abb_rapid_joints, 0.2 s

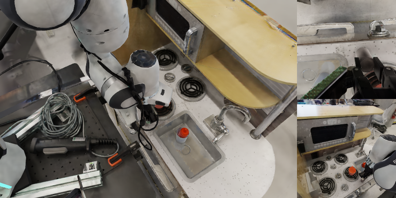R joints 1 46 -1 -132 -5 178 5, 470 4 58, -1 0 -100, 1 100 0, 27. Camera 266 -373 883, 26 46 -85, 87 -50 0
MoveAbsJ [0.7,45.6,-1.0,-132.1,-4.6,178.1,5.4], vmax, fine, tool0;
g_MoveTo 27.4;

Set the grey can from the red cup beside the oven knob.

MoveAbsJ [0.4,46.6,-1.1,-131.4,-4.9,179.1,4.1], vmax, fine, tool0;
g_MoveTo 0.2;
